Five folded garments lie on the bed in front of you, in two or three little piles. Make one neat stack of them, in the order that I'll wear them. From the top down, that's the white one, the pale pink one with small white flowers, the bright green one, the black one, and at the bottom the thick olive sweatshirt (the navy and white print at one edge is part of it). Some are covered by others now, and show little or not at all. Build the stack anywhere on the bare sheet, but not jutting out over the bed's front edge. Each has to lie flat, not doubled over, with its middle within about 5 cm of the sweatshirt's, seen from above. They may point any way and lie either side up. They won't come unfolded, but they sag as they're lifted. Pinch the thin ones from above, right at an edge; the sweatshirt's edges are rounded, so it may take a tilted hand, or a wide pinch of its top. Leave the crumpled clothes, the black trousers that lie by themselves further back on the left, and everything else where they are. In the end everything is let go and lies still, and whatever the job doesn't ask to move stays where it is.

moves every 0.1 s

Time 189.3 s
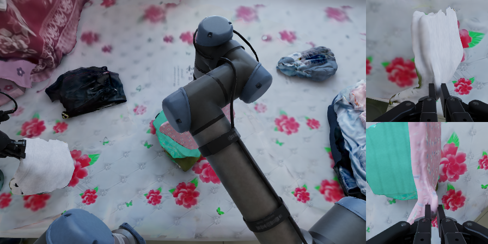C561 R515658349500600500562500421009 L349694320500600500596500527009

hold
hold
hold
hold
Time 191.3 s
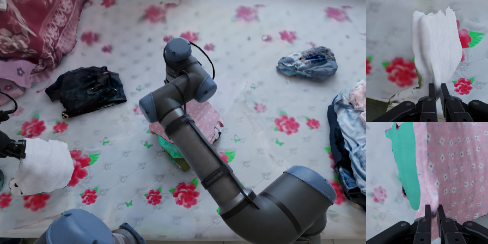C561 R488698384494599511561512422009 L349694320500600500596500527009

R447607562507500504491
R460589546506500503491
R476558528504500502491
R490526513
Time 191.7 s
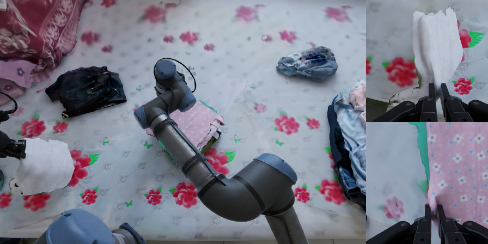C561 R475727400491598518561520423009 L349694320500600500596500527009

R497505503
hold
hold
hold
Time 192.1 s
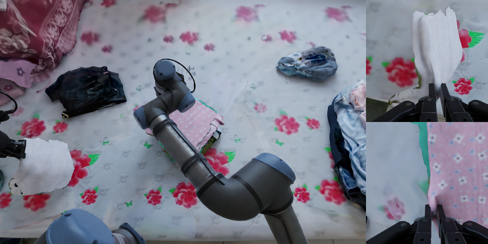C561 R475727400491598518561520423009 L349694320500600500596500527009

hold
hold
hold
hold
hold
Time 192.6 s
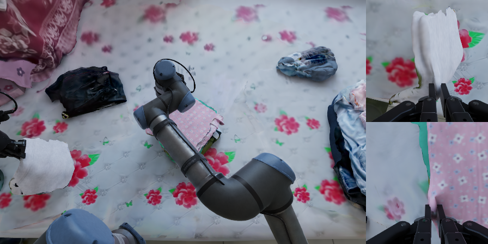C561 R475727400491598518561520423009 L349694320500600500596500527009

hold
hold
hold
hold
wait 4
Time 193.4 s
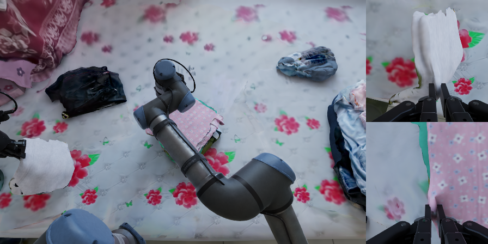C561 R475727400491598518561520423009 L349694320500600500596500527009

hold
hold
hold
hold
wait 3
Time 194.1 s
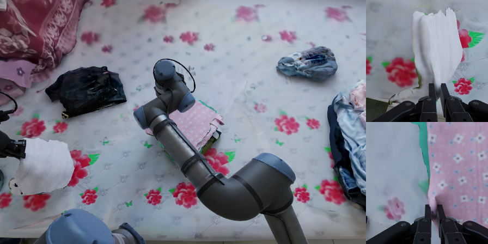C561 R475727400491598518561520423009 L349694320500600500596500527009

hold
hold
hold
hold
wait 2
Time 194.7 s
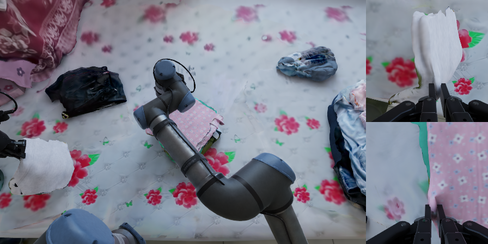C561 R475727400491598518561520423009 L349694320500600500596500527009

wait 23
R500506500
R500511500
R500515500
R501514500
R501513500
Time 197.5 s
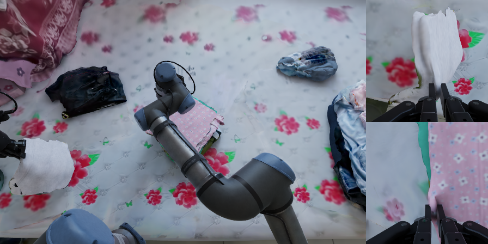C561 R474730400490598519560521423009 L349694320500600500596500527009

R500510500499500500514
R498507501499500500506
R496504503499500500521
R495501504500500499513
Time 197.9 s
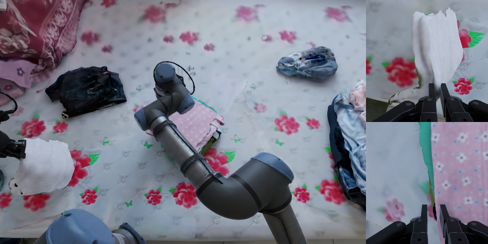C561 R474731401490598519560521423022 L349694320500600500596500527009

R496501503500500499513
R497498502500500499522
R497495503499500500520
R498491502499500500520
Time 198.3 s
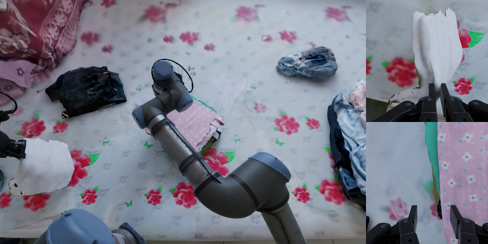C561 R472728402490598519561521423047 L349694320500600500596500527009

R499489501499500500507
R501488500
R500491500
R501497500
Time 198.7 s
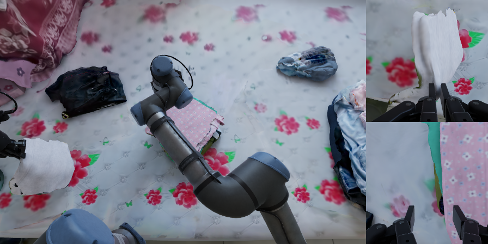C561 R472725402490598518561520423050 L349694320500600500596500527009

hold
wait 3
R507497499
R525485498500498498500
R552468495500497497500
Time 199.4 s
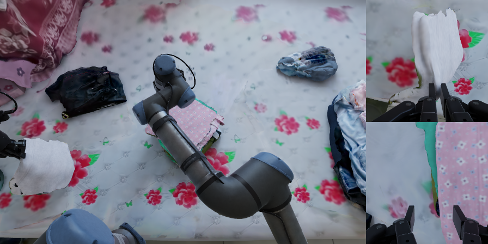C561 R477722402491598518562519424050 L349694320500600500596500527009

R580452489500495495500
R603442479500494494500
R619437467500492493500
R629437453499491493500
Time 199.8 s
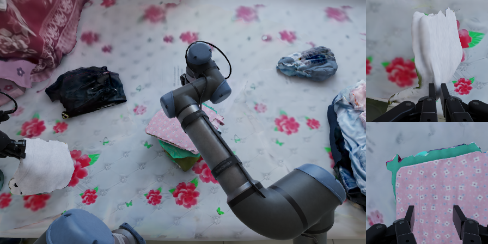C561 R514701392497598517569514429050 L349694320500600500596500527009

R633440439499491493500
R586464457499494496500
R583470450499495496500
R586474439498494495500
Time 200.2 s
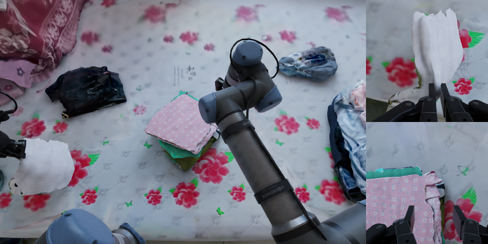C561 R549686373502599515575509435050 L349694320500600500596500527009

R612469413497492493500
R594477417497492494500
R576488425497493496500
R555494440498495497500
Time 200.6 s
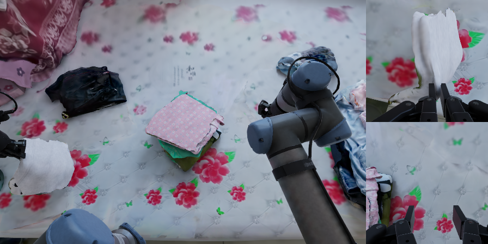C561 R581678344507599512582502442050 L349694320500600500596500527009

R533498462499497498500
R514499484
R504501496
hold
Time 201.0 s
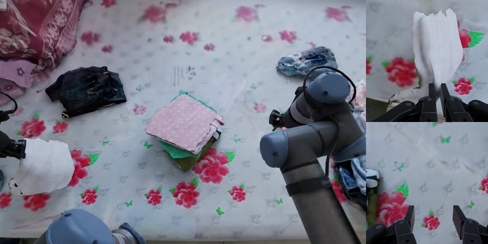C561 R587678337508599512583500444050 L349694320500600500596500527009

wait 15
L503499504
L511495516500504500491
L524489534500508501491
L540483552501513501491
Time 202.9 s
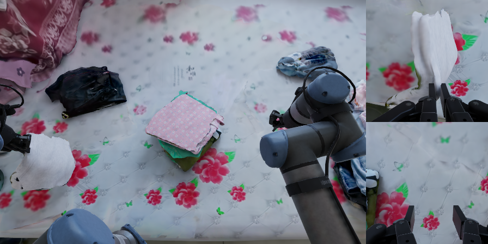C561 R587678337508599512583500444050 L354692327500600500598500521009

L558478565501516501491
L576474574501520500491
L595472578501523500491
L613471577502525500491
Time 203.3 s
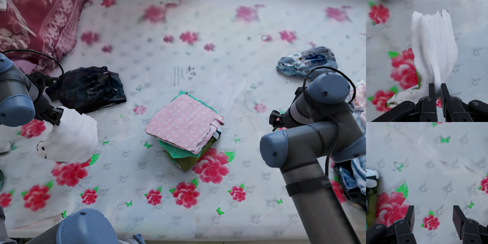C561 R587678337508599512583500444050 L383682352500600502600501496009

L631470570502526500491
L589481542501517500491
L597481533501517500491
L614480527501520500491
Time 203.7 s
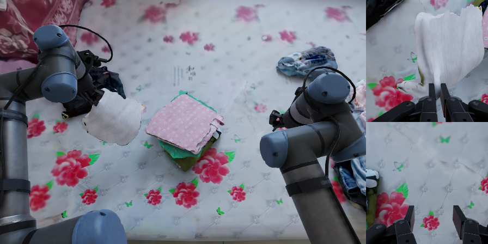C561 R587678337508599512583500444050 L421674369500600504596501471009

L604482524501518500491
L604484512501517500491
L614484502501518500491
L603485502501516500491
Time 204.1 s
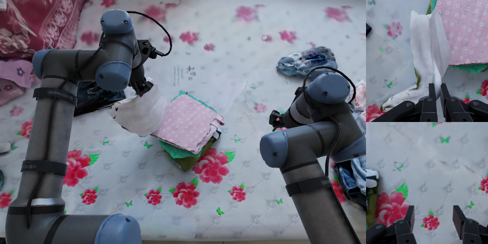C561 R587678337508599512583500444050 L463667372501600505586502449009

L595487493501515500491
L597487484501515500492
L625484475501520499492
L600488472500516499492
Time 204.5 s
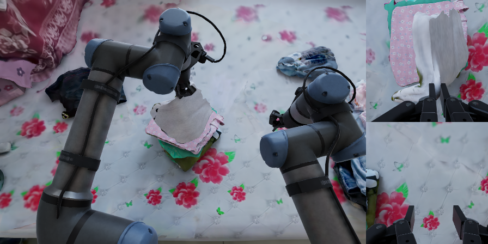C561 R587678337508599512583500444050 L500662366503600506574502433008

L575491475500512499492
L546494482500507500492
L520498492
L505500498
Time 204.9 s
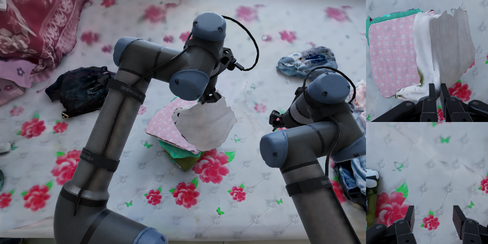C561 R587678337508599512583500444050 L515660360504600505568501427008

hold
hold
hold
hold
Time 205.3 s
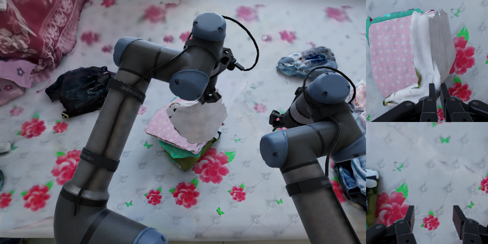C561 R587678337508599512583500444050 L515660360504600505568501427008

hold
hold
hold
hold
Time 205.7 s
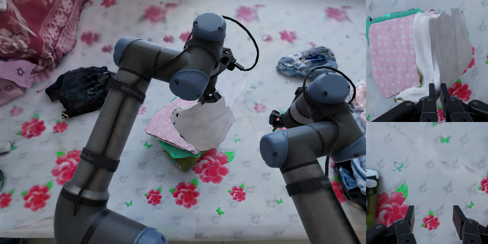C561 R587678337508599512583500444050 L515660360504600505568501427008

hold
hold
hold
hold
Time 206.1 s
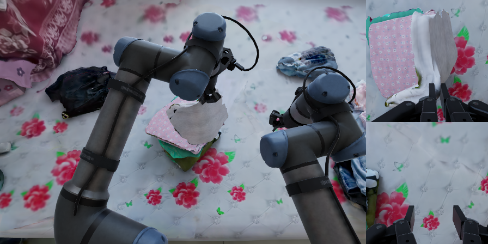C561 R587678337508599512583500444050 L515660360504600505568501427008

hold
hold
hold
hold
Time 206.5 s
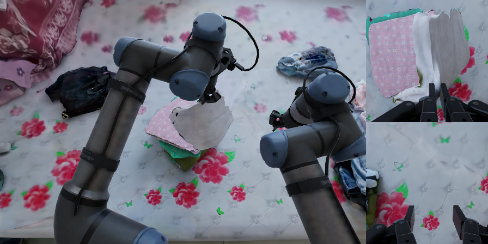C561 R587678337508599512583500444050 L515660360504600505568501427008

hold
hold
hold
hold
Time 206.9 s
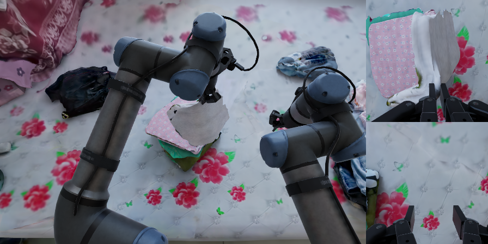C561 R587678337508599512583500444050 L515660360504600505568501427008

hold
hold
hold
hold
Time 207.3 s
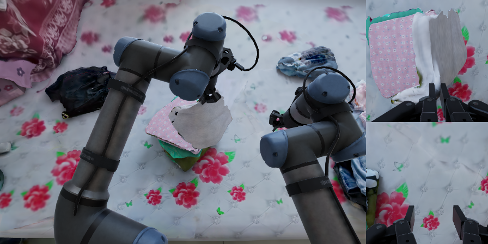C561 R587678337508599512583500444050 L515660360504600505568501427008

hold
hold
hold
hold
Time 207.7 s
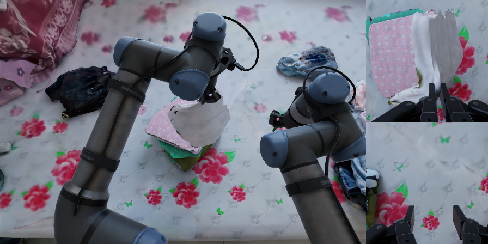C561 R587678337508599512583500444050 L515660360504600505568501427008

hold
hold
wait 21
L485523525499500501492
L448575576497500502492
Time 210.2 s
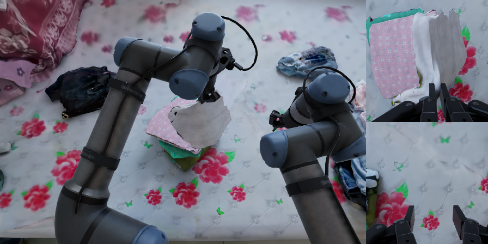C561 R587678337508599512583500444050 L513665365503600505568501427008

L450571571497500502492
L425596583496500503492
L434580560497501502492
L443568550497500502492
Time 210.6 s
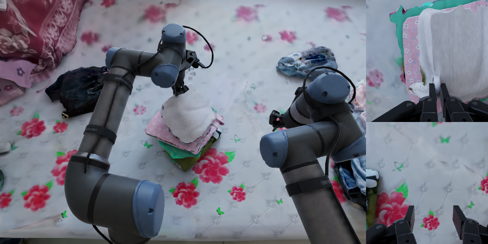C561 R587678337508599512583500444050 L489696393500600501568501426008

L483521512
hold
hold
hold
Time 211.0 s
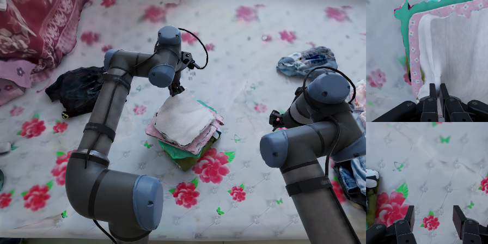C561 R587678337508599512583500444050 L487699395500600500568500426007

hold
L496522507
L487563517
L482581519
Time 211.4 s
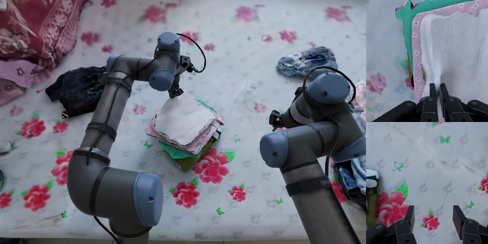C561 R587678337508599512583500444050 L484711398500600500568500426007

L487555510
L495518502
hold
hold
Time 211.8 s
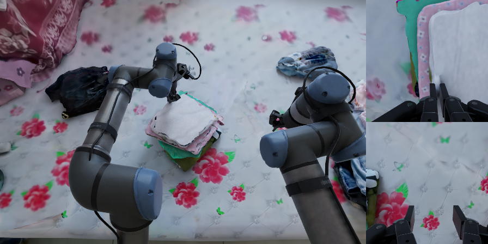C561 R587678337508599512583500444050 L482720400500600500568500426007

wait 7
L500505500
L500510500
L500513500
L500511500
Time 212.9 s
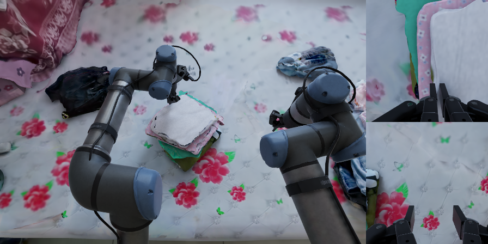C561 R587678337508599512583500444050 L482723400500600500568500426007

L500510500
L500507501500500500514
L499505502500500500508
L497501505500500500523
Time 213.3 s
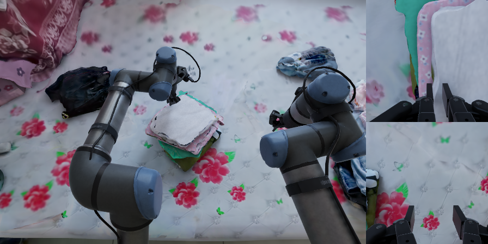C561 R587678337508599512583500444050 L482725400500600500568501426015

L495499506499500500515
L496498505499500500515
L497496503499500500524
L497493503500500500520
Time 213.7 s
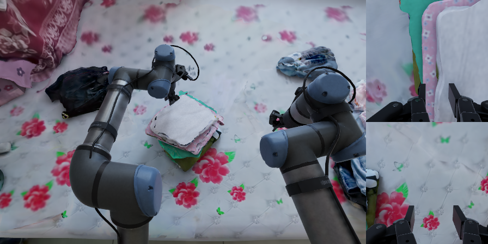C561 R587678337508599512583500444050 L480723402500600500568500426036

L498487503500500500520
L499486502500500500508
L500483501
L500489501
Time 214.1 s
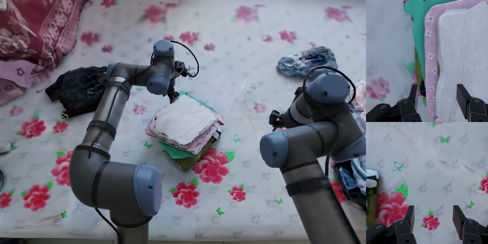C561 R587678337508599512583500444050 L480719402500600500568500426050

L500494500
hold
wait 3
L494491497501499499500
L478469486502496498500
